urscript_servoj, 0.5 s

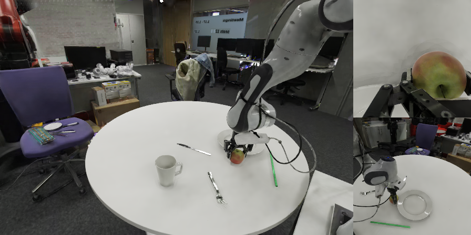R joints -3 24 -12 -140 16 163 11, 452 -146 25, -1 0 -100, 66 76 0, 67. Camera 187 552 581, 62 -65 -44, -72 -70 0
servoj([-0.0572, 0.4216, -0.2062, -2.4362, 0.2798, 2.8491, 0.1966])
rq_move(59)

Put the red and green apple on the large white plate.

servoj([-0.0179, 0.3579, -0.2497, -2.4587, 0.2539, 2.8085, 0.2192])
rq_move(181)
